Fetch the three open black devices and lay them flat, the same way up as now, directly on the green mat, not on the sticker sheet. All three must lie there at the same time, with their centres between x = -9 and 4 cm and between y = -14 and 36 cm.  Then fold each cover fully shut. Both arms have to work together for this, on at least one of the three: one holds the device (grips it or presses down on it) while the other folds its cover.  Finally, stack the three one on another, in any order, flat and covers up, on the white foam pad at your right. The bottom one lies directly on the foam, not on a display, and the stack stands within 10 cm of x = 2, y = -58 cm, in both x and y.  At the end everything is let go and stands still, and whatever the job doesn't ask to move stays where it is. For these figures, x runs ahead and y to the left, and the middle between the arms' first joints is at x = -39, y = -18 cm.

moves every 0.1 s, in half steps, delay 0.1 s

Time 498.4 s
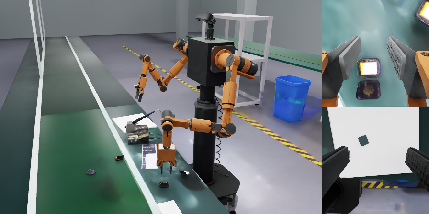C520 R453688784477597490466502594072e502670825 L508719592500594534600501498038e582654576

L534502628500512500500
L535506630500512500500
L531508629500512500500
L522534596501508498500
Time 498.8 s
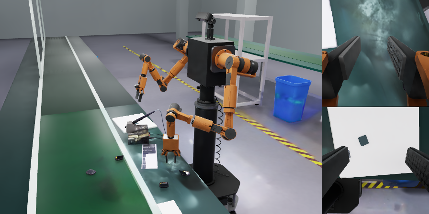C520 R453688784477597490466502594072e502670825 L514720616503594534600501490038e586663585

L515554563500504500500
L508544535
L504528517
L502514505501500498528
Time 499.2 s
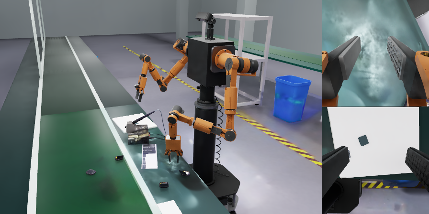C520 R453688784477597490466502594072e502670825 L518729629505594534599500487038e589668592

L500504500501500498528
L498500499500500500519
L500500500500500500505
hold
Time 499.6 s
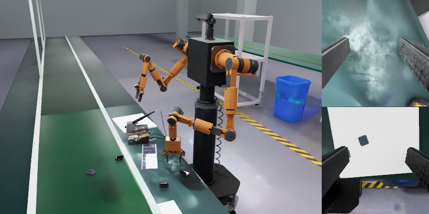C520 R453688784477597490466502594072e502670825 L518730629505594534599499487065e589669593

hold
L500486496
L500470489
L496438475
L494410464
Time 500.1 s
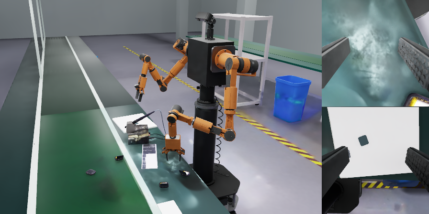C520 R453688784477597490466502594072e502670825 L518723628505594535599499487065e587667590

L481442425499496502500
L473484390499492502500
L473502377500488500500
L473506379500488500500
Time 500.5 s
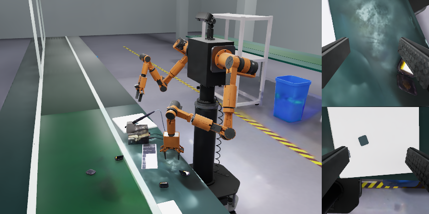C520 R453688784477597490466502594072e502670825 L514716607503594535600500492065e584660582

L471506378500488500500
L471506376501488498500
L474506386501488498500
L473502394499488502500
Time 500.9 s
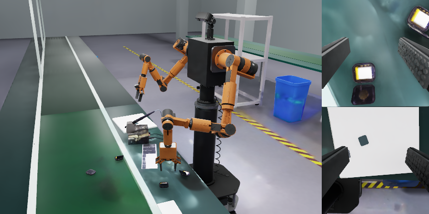C520 R453688784477597490466502594072e502670825 L508718584501594535600499499065e581652574

L480500427499492502500
L489500455
L494500481
L498498495
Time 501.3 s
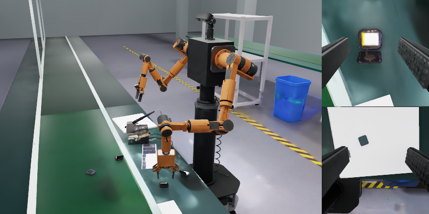C520 R453688784477597490466502594072e502670825 L505719569499594535600499504065e577646570

hold
hold
L493514506
L488528510
L491544518
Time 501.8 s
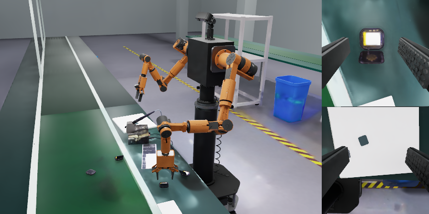C520 R453688784477597490466502594072e502670825 L504720570499594535600500504065e576646571

L494556521
L498544516
L500526511
L500512506500500500474
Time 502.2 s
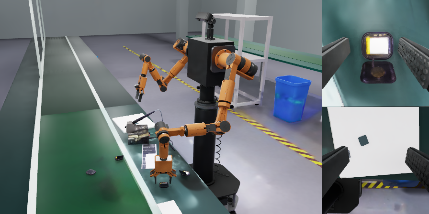C520 R453688784477597490466502594072e502670825 L502729573498594535600501504065e574649574

L502504501500500500474
L501500498500500500482
L497502501
hold
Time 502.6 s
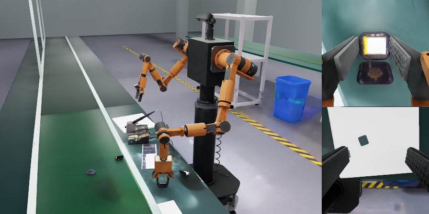C520 R453688784477597490466502594072e502670825 L501729573498594534600501504043e574649574

hold
hold
hold
L503500499500500500516
L502500501500500500516
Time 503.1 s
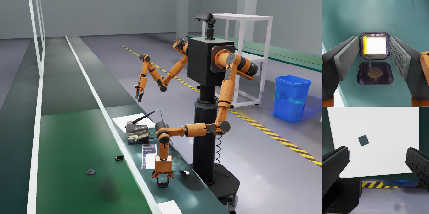C520 R453688784477597490466502594072e502670825 L501729573497594534600501504045e575649574

L502504501500500500512
L502506501
L501506503
L501506503
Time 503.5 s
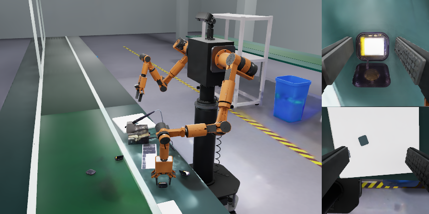C520 R453688784477597490466502594072e502670825 L502730574498594534600501504057e575650574

hold
hold
hold
hold
L500500500500500500482
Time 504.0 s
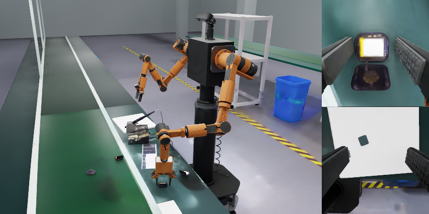C520 R453688784477597490466502594072e502670825 L502731574498594535600501504057e575650575

L500500500500500500482
L500500500500500500488
L500500500500500500492
L500500500500500500492
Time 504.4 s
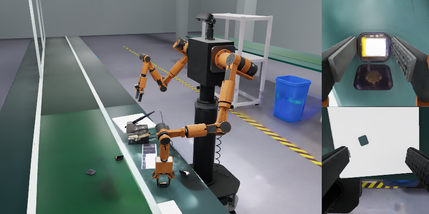C520 R453688784477597490466502594072e502670825 L502731574498594534600501504049e575650574

L500500500500500500492
L500482494
L500464487
L511454528500504500490
L522448568500508500490
L528470602500510500490
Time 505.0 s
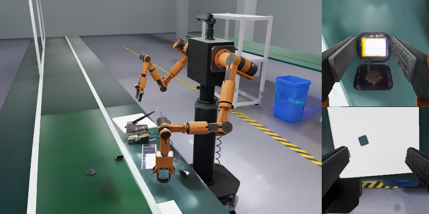C520 R453688784477597490466502594072e502670825 L504721579498594534600501501049e578652575

L536498622501512498490
L537502631500512500490
L535498630500512500490
L537506631500512500490
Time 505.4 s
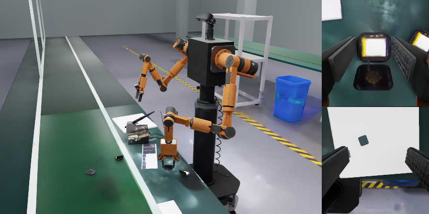C520 R453688784477597490466502594072e502670825 L511720603501594534600501494049e584660582

L534510628500512500490
L526532597503508499490
L516554566
L510544536
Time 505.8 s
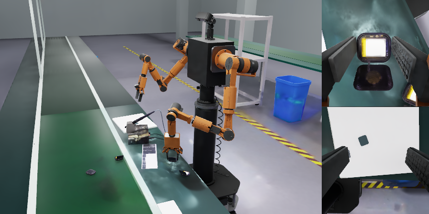C520 R453688784477597490466502594072e502670825 L517725627504594534599500487049e587668593

L503528516
L502514507500500500519
L502504501500500500519
L500500500500500500515
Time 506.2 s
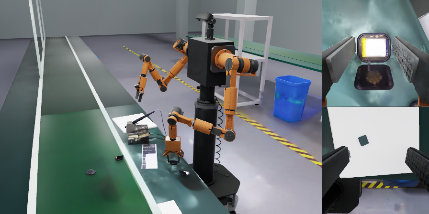C520 R453688784477597490466502594072e502670825 L518730630505594535599500487057e589670596

hold
hold
hold
L500484494
L498468489
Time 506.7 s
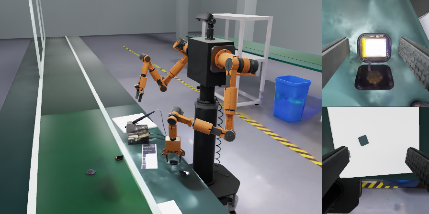C520 R453688784477597490466502594072e502670825 L518730630505594535599500487065e588670595

L501440468500504500500
L504416448500508500500
L526450420499524502500
L549486397499540502500
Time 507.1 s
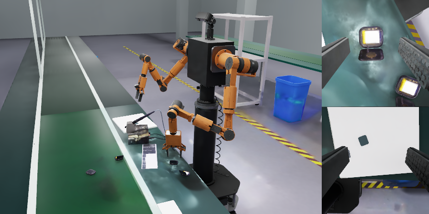C520 R453688784477597490466502594072e502670825 L519716619506594534597502477065e588664587

L558502396498540499500
L553504404498536499500
L538504431499524497500
L522502457501514498500
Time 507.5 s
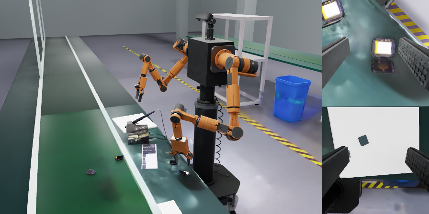C520 R453688784477597490466502594072e502670825 L531718601516594531589500454065e592657576

L510502480500508500500
L501500496
hold
hold
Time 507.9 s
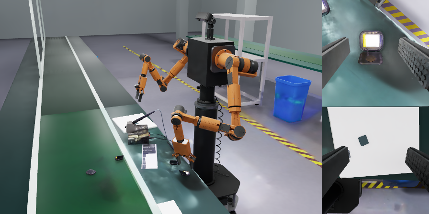C520 R453688784477597490466502594072e502670825 L533718597518594530586500449065e593656573

hold
L499516504
L493532506
L500550513500502500500
L506562519
L507546515
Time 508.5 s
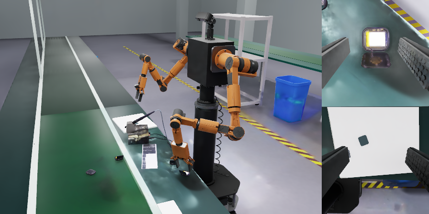C520 R453688784477597490466502594072e502670825 L532727599517594529586500448065e593657575

L505526508
L503512503500500500474
L501504503500500500474
L500500500500500500482
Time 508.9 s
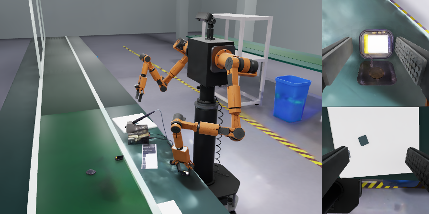C520 R453688784477597490466502594072e502670825 L533730600518594529586500449053e594659577

L503504503502502501492
L501502503500502500492
L499500502500502500492
hold
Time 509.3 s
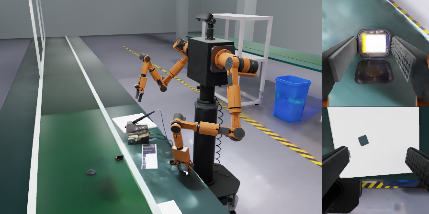C520 R453688784477597490466502594072e502670825 L533730600518594529586499449048e594659577

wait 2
L495484496
L491466490
L478434502500494500490
L468408518500488500490
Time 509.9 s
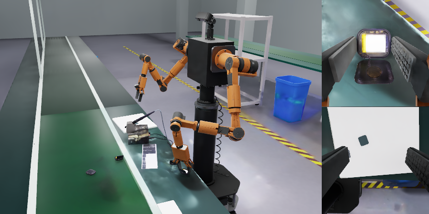C520 R453688784477597490466502594072e502670825 L532723600518594530587499450048e592659578

L460440568499480502490
L457482616499470502490
L459496632502470501490
L458498630502470501490
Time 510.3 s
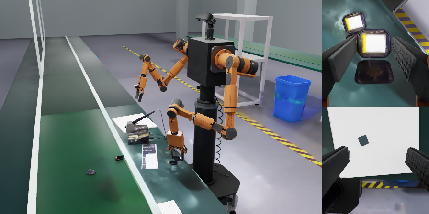C520 R453688784477597490466502594072e502670825 L522715621510594532595500469048e585663586

L461514628501472503490
L467532624499476502490
L485556586500486500490
L496572550
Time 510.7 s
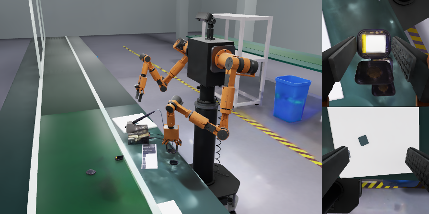C520 R453688784477597490466502594072e502670825 L515719643504594534599501486048e581670601

L501554526
L503532514
L502514505500500500519
L500502500500500500519
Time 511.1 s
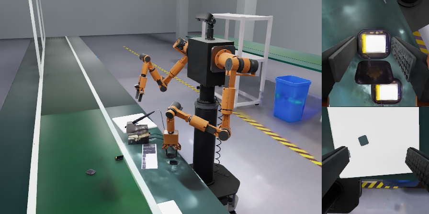C520 R453688784477597490466502594072e502670825 L516729648504594534599500487050e584673606

L500500500500500500515
hold
hold
hold
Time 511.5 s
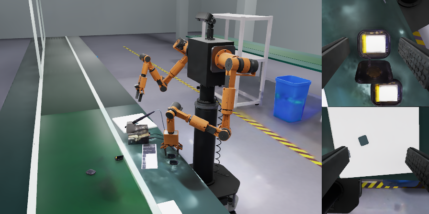C520 R453688784477597490466502594072e502670825 L516730648504594534599500487065e584673606

L500484496
L498468489
L488436474501494498500
L481410465501488498500
L452440474499464491500
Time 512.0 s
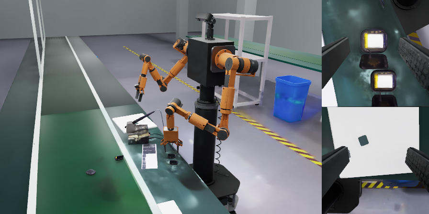C520 R453688784477597490466502594072e502670825 L515720645505594535599499490065e581672605

L429476484499442485500
L423490488501438485500
L421492488503438486500
L421494490506438485500
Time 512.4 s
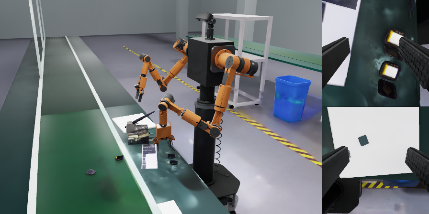C520 R453688784477597490466502594072e502670825 L501714641501594535594488531065e570669609

L423496488507438486500
L422492490511436489500
L422492490512436490500
L422494490514438490500
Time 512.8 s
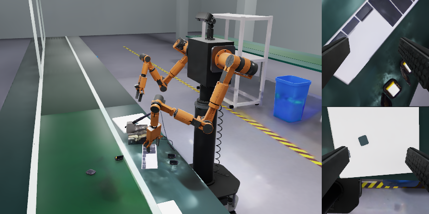C520 R453688784477597490466502594072e502670825 L484713638492591540566475571065e561666616

L421494490514438492500
L421494488515436495500
L422494490517436496500
L422494490518436498500e494498515
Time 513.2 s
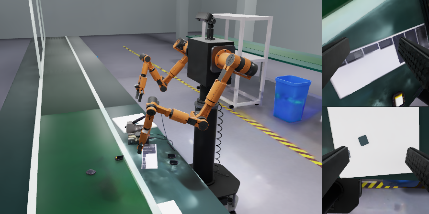C520 R453688784477597490466502594072e502670825 L467712635477588542523463590065e556664623

L421494490516438502500e501502513
L428498488514442503500
L434498488514444503500
L453496495511462504500e508506512
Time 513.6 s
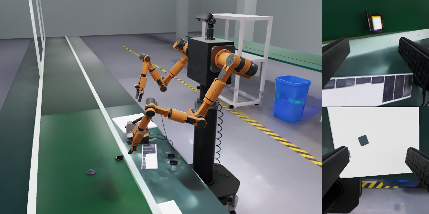C520 R453688784477597490466502594072e502670825 L449710632457582536481452586065e554664628

L471498498505478504500e513508488
L488502498502490501500
hold
hold
